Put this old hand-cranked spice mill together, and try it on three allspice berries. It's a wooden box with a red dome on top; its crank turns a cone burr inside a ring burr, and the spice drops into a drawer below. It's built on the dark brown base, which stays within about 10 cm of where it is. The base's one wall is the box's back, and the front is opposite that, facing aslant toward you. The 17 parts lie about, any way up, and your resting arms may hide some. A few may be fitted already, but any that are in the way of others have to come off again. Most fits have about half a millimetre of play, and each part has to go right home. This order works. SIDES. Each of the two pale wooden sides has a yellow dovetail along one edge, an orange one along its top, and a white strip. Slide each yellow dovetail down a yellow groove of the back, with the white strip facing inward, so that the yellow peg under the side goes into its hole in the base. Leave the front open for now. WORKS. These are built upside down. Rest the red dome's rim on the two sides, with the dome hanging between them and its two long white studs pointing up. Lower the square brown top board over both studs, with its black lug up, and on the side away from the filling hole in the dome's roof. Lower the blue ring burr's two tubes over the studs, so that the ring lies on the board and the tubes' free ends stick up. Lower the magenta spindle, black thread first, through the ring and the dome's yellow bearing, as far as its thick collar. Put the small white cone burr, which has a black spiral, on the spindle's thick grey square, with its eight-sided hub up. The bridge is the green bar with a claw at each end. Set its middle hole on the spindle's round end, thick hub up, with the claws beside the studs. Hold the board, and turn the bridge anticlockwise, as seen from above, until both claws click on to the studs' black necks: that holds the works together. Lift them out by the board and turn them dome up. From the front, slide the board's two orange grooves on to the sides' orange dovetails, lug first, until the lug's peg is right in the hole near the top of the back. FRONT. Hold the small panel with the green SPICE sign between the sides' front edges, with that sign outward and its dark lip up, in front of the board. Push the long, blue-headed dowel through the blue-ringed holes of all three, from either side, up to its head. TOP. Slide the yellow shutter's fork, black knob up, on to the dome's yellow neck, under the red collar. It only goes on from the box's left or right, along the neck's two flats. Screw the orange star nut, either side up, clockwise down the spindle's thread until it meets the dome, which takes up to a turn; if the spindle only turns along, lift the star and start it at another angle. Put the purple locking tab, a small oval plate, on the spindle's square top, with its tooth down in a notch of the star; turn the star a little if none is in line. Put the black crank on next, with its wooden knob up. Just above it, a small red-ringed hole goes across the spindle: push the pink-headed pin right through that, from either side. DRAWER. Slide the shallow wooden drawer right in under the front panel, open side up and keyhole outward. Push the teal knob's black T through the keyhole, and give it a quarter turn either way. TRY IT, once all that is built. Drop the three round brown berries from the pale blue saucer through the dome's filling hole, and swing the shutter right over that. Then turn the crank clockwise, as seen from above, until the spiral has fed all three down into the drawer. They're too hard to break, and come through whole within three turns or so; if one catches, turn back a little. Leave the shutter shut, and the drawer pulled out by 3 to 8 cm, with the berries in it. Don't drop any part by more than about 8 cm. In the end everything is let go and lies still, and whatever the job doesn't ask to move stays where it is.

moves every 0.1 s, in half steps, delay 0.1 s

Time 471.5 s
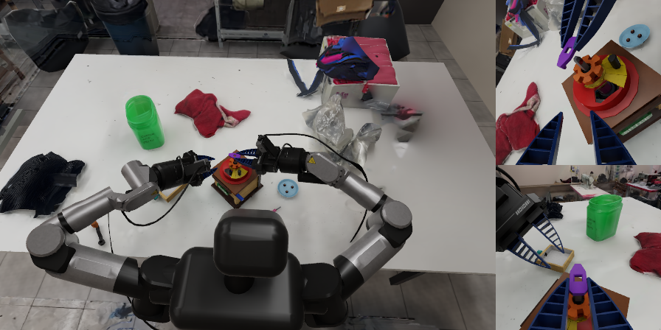C556 R492706399409528530531500595020e603688329 L473712395568549554527552419031e379675310

R500500500499494503490
hold
hold
hold
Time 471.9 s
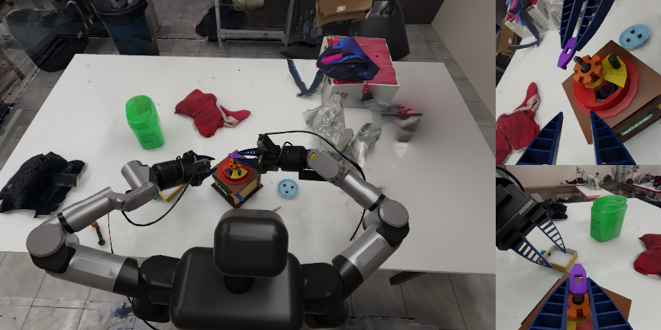C556 R492706399407527526527500596020e602690331 L473712395568549554527552419031e379675310

R499504498
R500508500
R500510500
R500508500
R500508500
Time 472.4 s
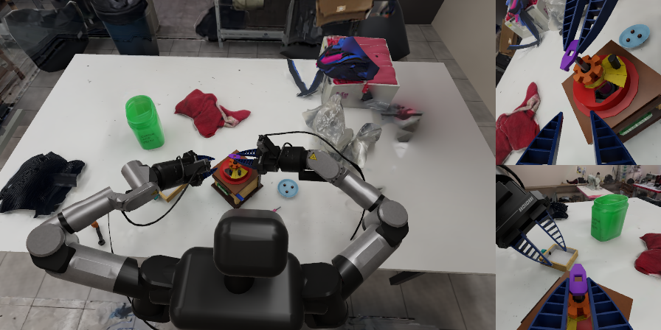C556 R492707399407527525526501596020e602691331 L473712395568549554527552419031e379675310

R500510500
R500510500
R500508500
R500508500
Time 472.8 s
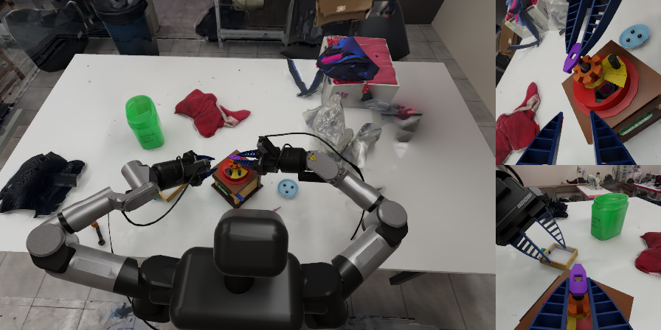C556 R492709399407527525526501596020e602692331 L473712395568549554527552419031e379675310

R500510500
R500512500
R500510500
R500510500
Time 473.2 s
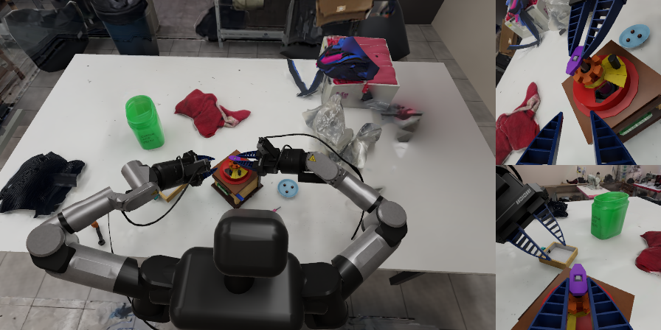C556 R492710399407527525526501596020e602693331 L473712395568549554527552419031e379675310

R500510500
R500512500
R500510500
R502510499
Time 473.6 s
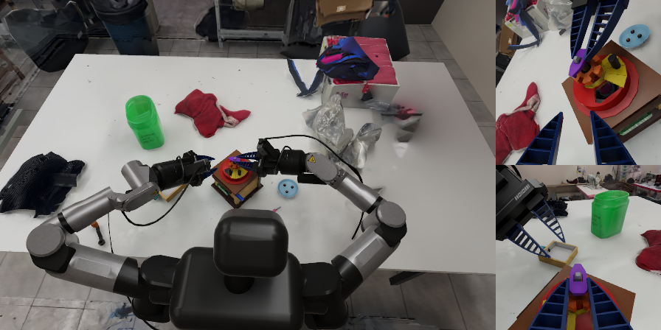C556 R492712399407527525526501596020e602694331 L473712395568549554527552419031e379675310

R502510499
R500512500
R500510500
R499506498
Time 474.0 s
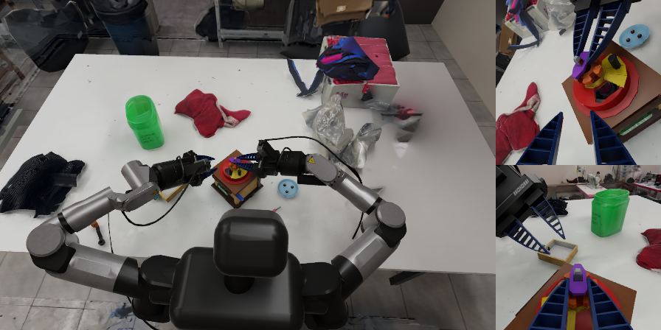C556 R492714399407527525526501596020e602694331 L473712395568549554527552419031e379675310

hold
hold
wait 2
R500502500500500500514
R500502500500500500509
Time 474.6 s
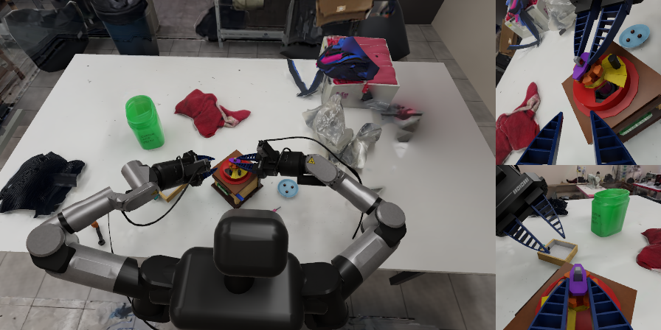C556 R492714399407527525526501596020e602695331 L473712395568549554527552419031e379675310

R500502500500500500507
hold
hold
hold
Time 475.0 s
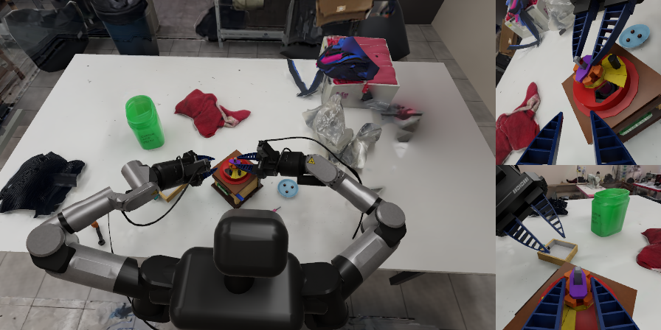C556 R492714399407527525526501596029e602695330 L473712395568549554527552419031e379675310

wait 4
R508498498 L490504494500500504494
R513496495501500497500 L480508488502502508494
R518492495 L472510485501502511500
R518488495 L473508487501502511500
R518488495 L475508486501502511500
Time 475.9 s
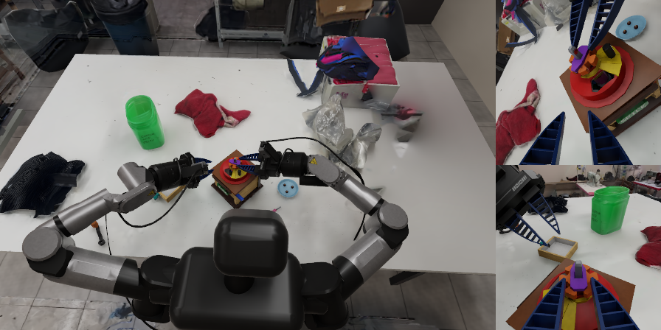C556 R494714398407528525526500596029e604694329 L469714393566552554523554419026e379673306

R520492494502500499500 L474508485501502511500
R518492495 L476508485501502511500
R513492495500498496500 L475508486501502511500
R512494496501498493500 L475510486501502511500
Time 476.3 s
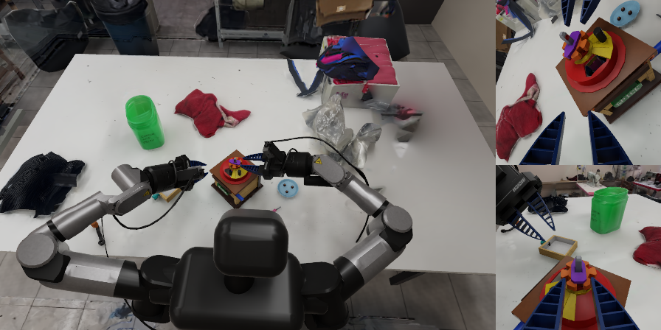C556 R498713397407529525526499597029e605693327 L464715391563556553518556419026e379670302

R512492498502498492500 L472510485501502511500
R512494496502498492500 L474510485501502511500
R512494496502498492500 L474510485500502509500
R512494496503498494500 L474510485501504511500
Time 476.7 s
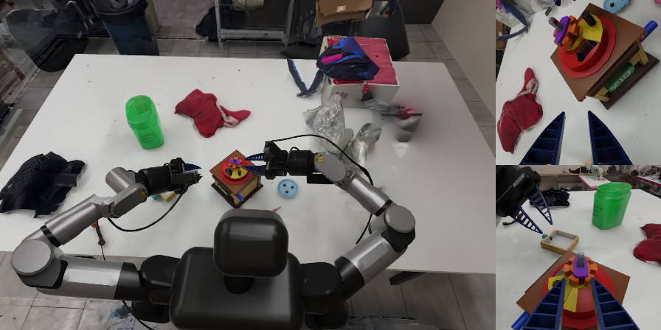C556 R500712395409533524524497597029e606690327 L458717388560560553512559420026e379668297

R512496496502498495500 L475510486501502511500
R510498497502498492518 L476508485500502509500
R508498498503498489518 L475508484500504509500
R507498496503498489510 L473508487501504511500
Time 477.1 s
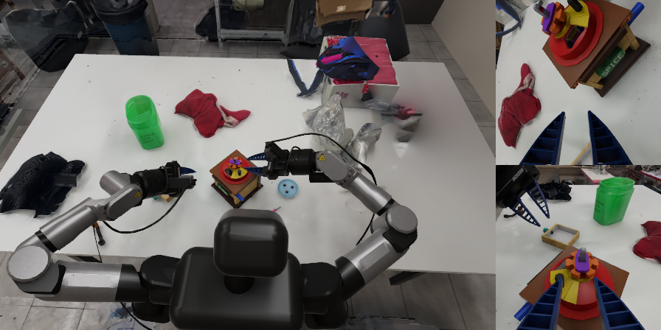C556 R502713394410538523522494597040e606688326 L453719385557563552506560420026e379666293

R506498494502498490500 L473508487501502511500
R506500494502496490500 L473508487501502511500
R506500494503496489500 L474508485499502512500
R507498496504498491500 L475508484498504510500
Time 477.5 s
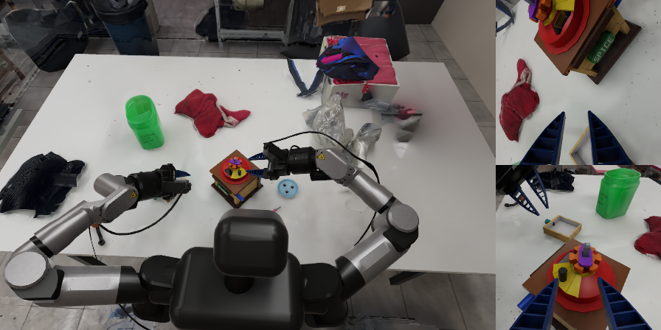C556 R503713393413544521519491598045e605685326 L448720383553567552500561421026e380664289

R508500494502496492500 L475508486500504509500
R508502494502496490500 L473508487500502509500e509484479
R509502495503498489500 L473506487501502511500e509484479
R506502494504496491500 L473508487501504511500
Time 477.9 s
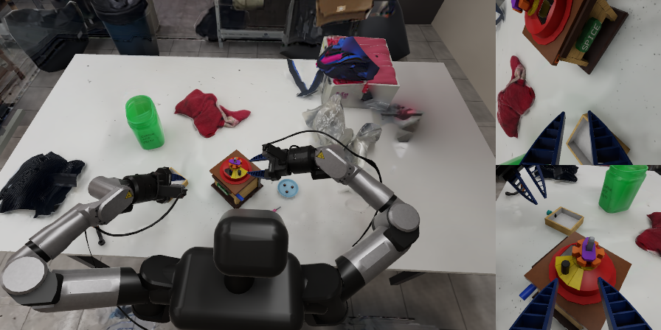C556 R504714392415549520516488598045e605683326 L443722380550571550494561421026e381663286

R507504492502496490500e498498501 L474508485501504511500
R508504494502496490500 L474508485500502509500
R506498494502496492500 L474508485500504509500
R504498498 L485506490498502505500
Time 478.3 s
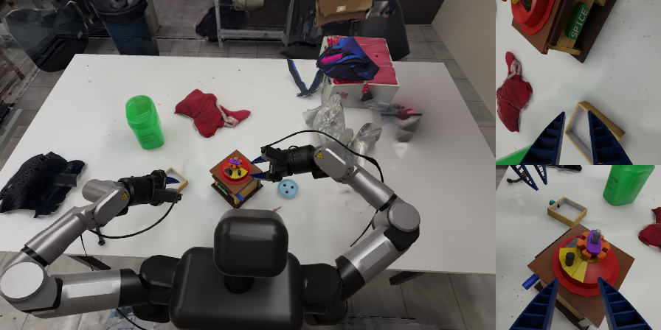C556 R506716391419555518512486598045e605682327 L438724378546573549487561422026e382661282

R503500496502498495500 L485504492501502506500
R508506494502496492500 L476504490500504509500
R510506493502496492500 L472508485500504509500
R510506493502496492500 L473506487500504509500
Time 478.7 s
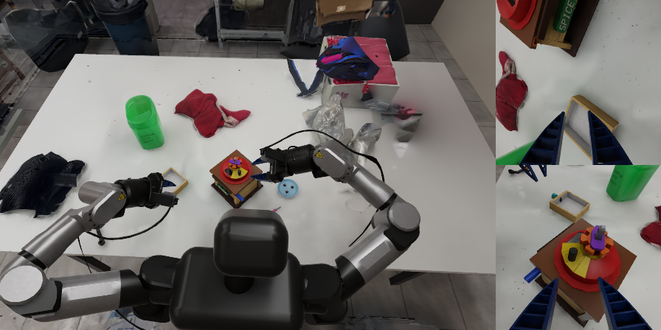C556 R507716390421559517510484598045e604681327 L434725376544576548482560422026e382661280

R509506491503496489500 L472508485500504509500
R507506492503496489500 L473506487501504511500
R507506492502496490500 L473506487500502509500
R506504494502496495500 L482504491501502506500
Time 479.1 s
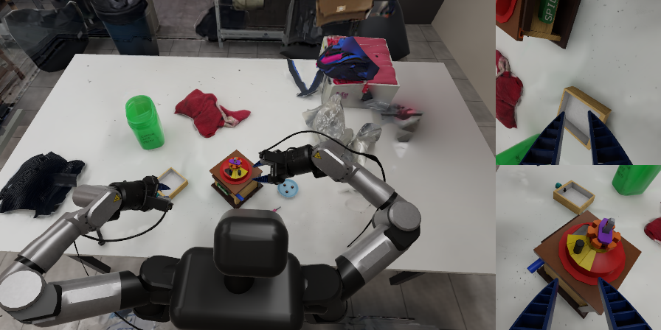C556 R508718388424563516506482598045e604680327 L429727373541578547476559423026e383661277

R506502494502496495500 L482506491499502507500
R508506494501496493500 L477506487500504509500
R510508493502496490500 L472506485500504509500
R509510491502496490500 L471508488498504510500
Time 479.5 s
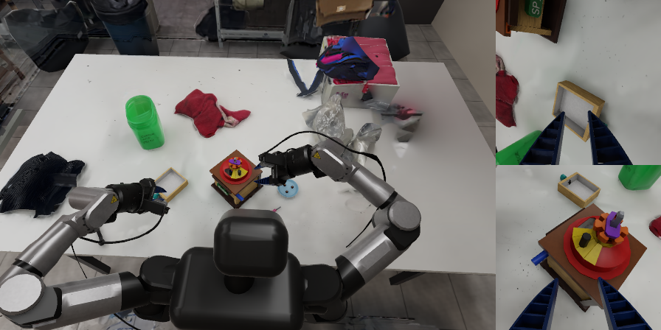C556 R510720387427567515502481598045e604679327 L425728371537580546470558424026e384660275

R509508491502494492500 L473508487498504510500
R509508491502494492500 L473506487500504509500
R510508493502496490500 L472506485500504509500
R506504494501498493500 L480504492499502507500
